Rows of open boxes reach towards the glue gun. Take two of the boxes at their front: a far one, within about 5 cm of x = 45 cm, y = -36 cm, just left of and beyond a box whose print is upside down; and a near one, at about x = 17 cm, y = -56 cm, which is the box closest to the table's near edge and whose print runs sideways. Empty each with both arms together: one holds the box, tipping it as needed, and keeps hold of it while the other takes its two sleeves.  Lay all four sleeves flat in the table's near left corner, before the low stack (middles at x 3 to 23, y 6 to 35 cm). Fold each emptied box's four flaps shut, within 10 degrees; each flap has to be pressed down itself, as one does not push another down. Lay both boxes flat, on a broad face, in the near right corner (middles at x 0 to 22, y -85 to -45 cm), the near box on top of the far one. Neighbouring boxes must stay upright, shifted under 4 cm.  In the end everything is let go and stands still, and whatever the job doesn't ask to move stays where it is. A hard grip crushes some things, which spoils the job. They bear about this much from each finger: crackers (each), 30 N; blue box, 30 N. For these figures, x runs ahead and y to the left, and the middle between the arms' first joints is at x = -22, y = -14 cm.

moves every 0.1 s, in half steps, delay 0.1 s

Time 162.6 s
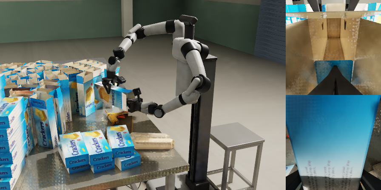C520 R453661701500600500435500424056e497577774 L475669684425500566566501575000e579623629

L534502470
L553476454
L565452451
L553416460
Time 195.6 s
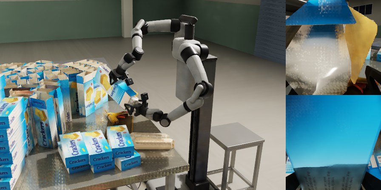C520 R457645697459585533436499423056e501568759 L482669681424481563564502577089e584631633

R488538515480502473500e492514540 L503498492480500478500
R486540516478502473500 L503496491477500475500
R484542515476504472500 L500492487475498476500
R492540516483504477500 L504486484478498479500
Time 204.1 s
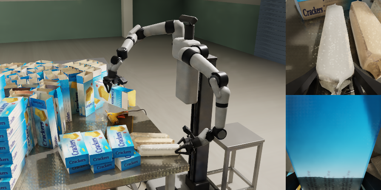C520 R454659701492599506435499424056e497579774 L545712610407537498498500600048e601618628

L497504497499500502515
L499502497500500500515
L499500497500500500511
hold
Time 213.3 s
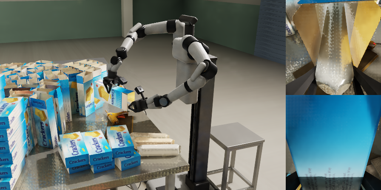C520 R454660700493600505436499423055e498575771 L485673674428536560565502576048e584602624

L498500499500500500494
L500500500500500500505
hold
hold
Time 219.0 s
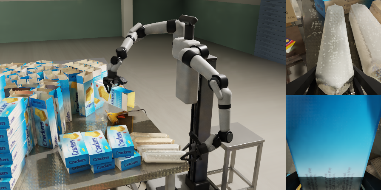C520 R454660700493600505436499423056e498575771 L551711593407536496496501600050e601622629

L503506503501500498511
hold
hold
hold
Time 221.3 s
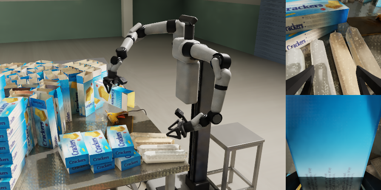C520 R454660700493600505436499423056e498575771 L534687616411538524523493597061e601593625

L451476557503514514489
L449474556505514515489
L449476556505512515489
L448474555503512514489
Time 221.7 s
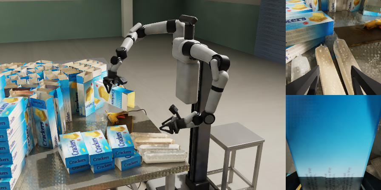C520 R454660700493600505436499423056e498575771 L526684628410529533533493594045e599595625

L448472553503512514489
L446472553503514514489
L448474555503514514489
L448474555505512515489
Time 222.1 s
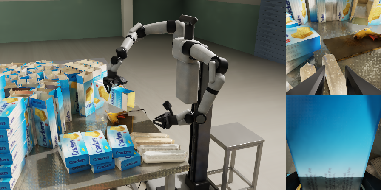C520 R454660700493600505436499423056e498575771 L515679640412520543543494590025e597599624

L448474555505512515489
L449476556503512514490
L449474556503514514492
L449472556506514513494
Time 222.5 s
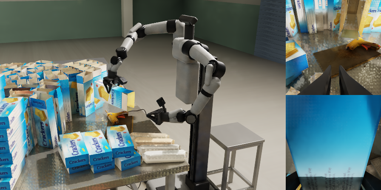C520 R454660700493600505436499423056e498575771 L507676649414512550550496587009e594603624

L449472556505514515495
L453472559503516514500
L459478553504514512500
L464478544503512510500
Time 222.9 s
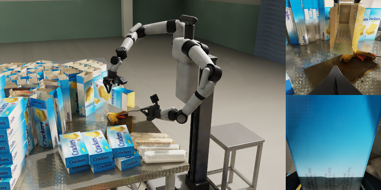C520 R454660700493600505436499423056e498575771 L498672659418504557557498582000e590608625

L472482536501510509500
L483486522500508506500
L485488518502506505500
L486492516500506504500
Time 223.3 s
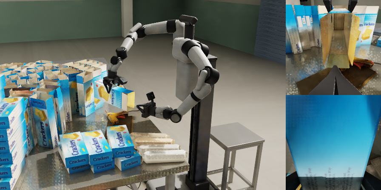C520 R454660700493600505436499423056e498575771 L493670666421499561561499579000e587611625

L485490518500506504500
L488492515500506504500
L491492512
L492492510
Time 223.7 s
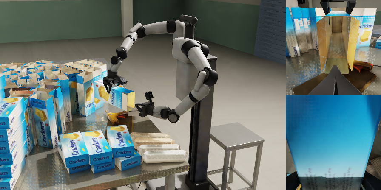C520 R454660700493600505436499423056e498575771 L491669668422497563563500578000e586613626

L492494510501504503500
L491492512
L491490512500504504500
L495494507
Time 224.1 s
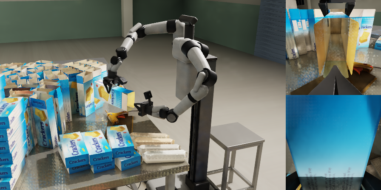C520 R454660700493600505436499423056e498575771 L489668670423496564564500577000e585614626

L497494503
L498496499
L498496499
L498496499
L499496502
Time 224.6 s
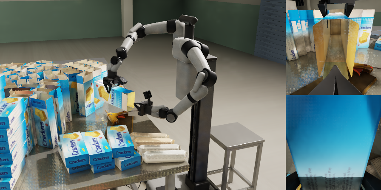C520 R454660700493600505436499423056e498575771 L489668671423495564564501577000e585615626

hold
hold
L494526504
L490554509
L491572518
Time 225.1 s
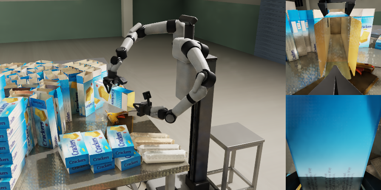C520 R454660700493600505436499423056e498575771 L487670670424495564564503577000e584617627

L495576524
L487570523
L480568525
L487544523
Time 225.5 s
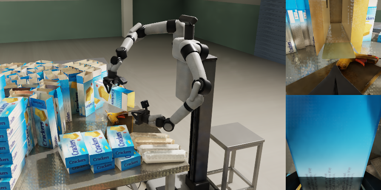C520 R454660700493600505436499423056e498575771 L484685672424496564564503576000e580629632

L483508530
L472484535
L472444524
L481406523
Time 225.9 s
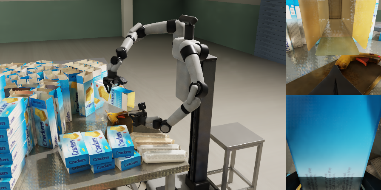C520 R454660700493600505436499423056e498575771 L480686678424496565565501576000e577632635

L484412515
L478438502
L480470514
L485488518
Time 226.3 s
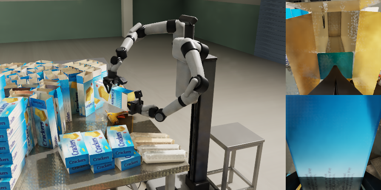C520 R454660700493600505436499423056e498575771 L475670682425494565565503576000e576624631

L490502511
L494500511
L517504489
L536506473
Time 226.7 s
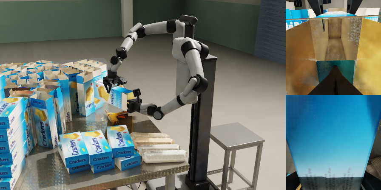C520 R454660700493600505436499423056e498575771 L473669683424495565565502576000e576623630

L556480457
L568456448
L559420456
L541396460
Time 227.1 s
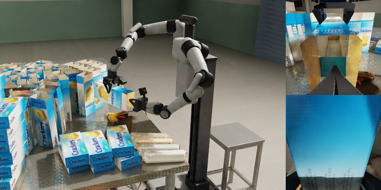C520 R454660700493600505436499423056e498575771 L483662676424495565565501576000e582614627

L515400488
L494422504
L477470521
L466502528
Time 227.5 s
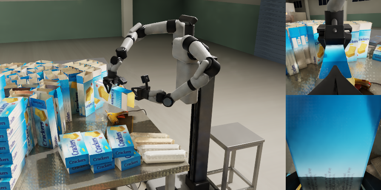C520 R454660700493600505436499423056e498575771 L485644674425495565565503576000e587600624

L472546524
L480566518
L488580510
L493548508
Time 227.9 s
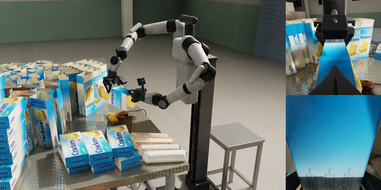C520 R453660700493600505436499423056e498575771 L480653678425496565565503576000e582607625

L484536513
L473540520
L474534524
L480522525
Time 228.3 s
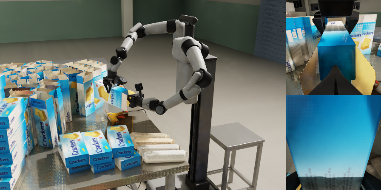C520 R453660700493600505436499423056e498575771 L476660681425495565565503576000e579615627

L485508512e497520508
L489504502e501514503
L517506487
L539506476
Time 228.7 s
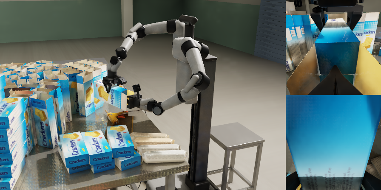C520 R453660701493600505435499424056e498575771 L473662683424495565565502576000e578619628

L546504451
L545508436
L533506452
L515502452
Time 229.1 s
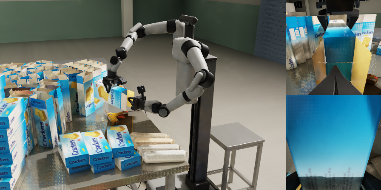C520 R453660701493600505435499424056e498575771 L480661674424494565565502576000e582615626

L503496441
L472496443
L451502454
L460500481
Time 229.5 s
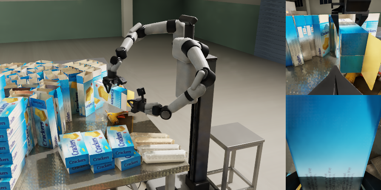C520 R453660701493600505435499424056e498575771 L478661663424496565565502576000e583613626

L472494519
L478500541
L498500557
L524500567
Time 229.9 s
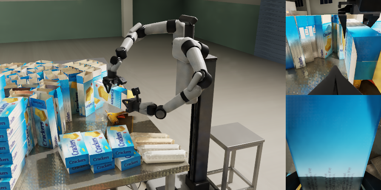C520 R453660701493600505435499424056e498575771 L472660666424495565564503576000e580616627

L538506570
L527506561
L515504559
L499504549
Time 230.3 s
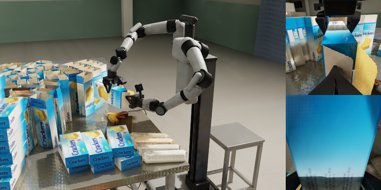C520 R453660701493600505435499424056e498575771 L477660680424495565565503576000e580616627

L488500538
L487500523
L493500512
L517502489
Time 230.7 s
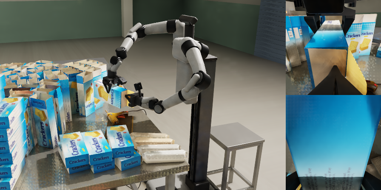C520 R453660701493600505435499424056e498575771 L475661686424495565565502576000e579618628

L539504470
L561506463
L573514463
L556512482
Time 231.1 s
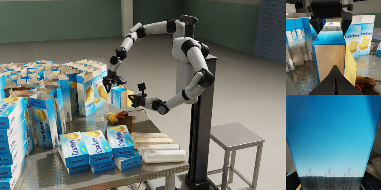C520 R453660701493600505435499424056e498575771 L482660680424494565565503576000e582614626

L545510493
L548506503
L549506535
L536510554
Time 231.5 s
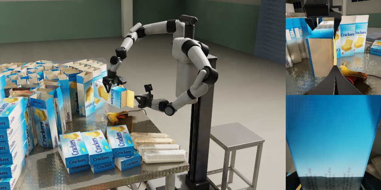C520 R453660701493600505435499424056e498575771 L491660680425494565565503576000e587611625

L521504546
L488502527
L460502517
L444498494
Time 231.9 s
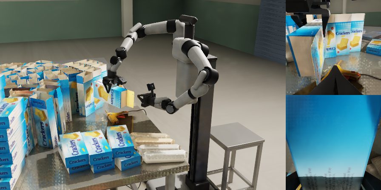C520 R453660701493600505435499424056e498575771 L493662688425496566566502575000e587612626

L439494463e486516503
L441498453e489514502
L444504467
L446508484
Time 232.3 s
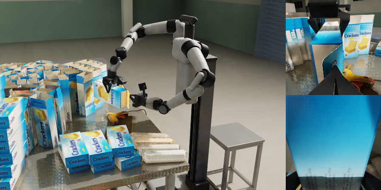C520 R453660701493600505435499424056e498575771 L480660681424495565565503576000e583616627

L454500502
L464496512
L479498516
L488502508
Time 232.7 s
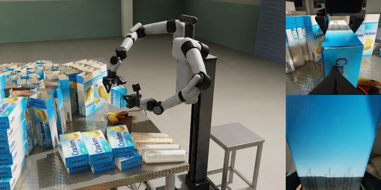C520 R453660701493600505435499424056e498575771 L472660681424495565565502576000e579619628

L514502484
L536502466
L553514460
L552528470
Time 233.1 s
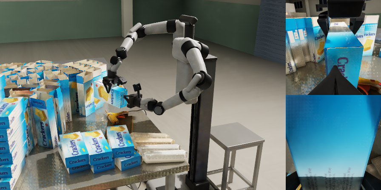C520 R453660701493600505435499424056e498575771 L475659678424494565565503576000e580618627

L547530483
L531520492
L524518492
L526516493
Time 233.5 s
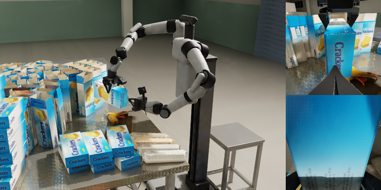C520 R453660701493600505435499424056e498575771 L481662674424494565565503576000e584616626

L527520491
L524520492
L521516495
L521516495
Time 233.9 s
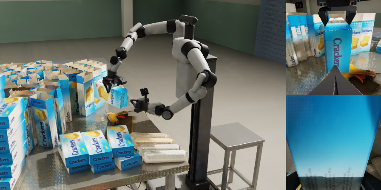C520 R453660701493600505435499424056e498575771 L484664673424494565565503576000e585616626

L518516496
L518516496
L518514496
L518514498
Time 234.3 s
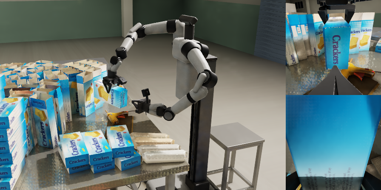C520 R453660701493600505435499424056e498575771 L486665672424494565565503576000e586616626

L513512499
L510510502
L508510501
L508510501
L508508501
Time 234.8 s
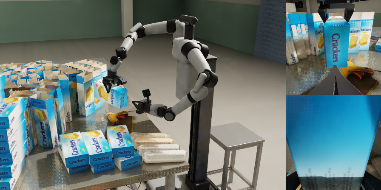C520 R453660701493600505435499424056e498575771 L487665671424494565565502576000e587616626

L508506501
L504502500
hold
hold
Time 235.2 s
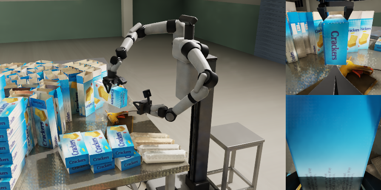C520 R453660701493600505435499424056e498575772 L488666671424495565565502576000e587616626

hold
R510500525499502502500
R522502551496506505500
R522502574495510509500
R511496581496512511500
R513492573494512511500
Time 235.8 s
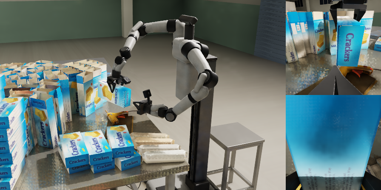C520 R459662709490600502434496425056e501572780 L488666671424495565565502576000e587616626

R519494571494512511500
R517496575495512509500
R517496576495512509500
R517496575494512511500
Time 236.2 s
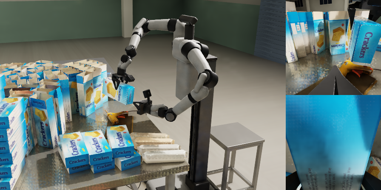C520 R464662723485599499430489429056e508568792 L488666671424495565565502576000e587616626

R519496575496510511500
R515496574496510511500
R513492573495510513500
R513492575495512513500
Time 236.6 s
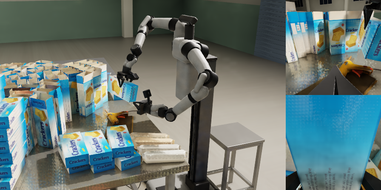C520 R471663736481598496427483434056e517565802 L488666671424495565565502576000e587616626

R515494574495512513500
R513494573495510513500
R516494572493508512500
R517494570493508512500
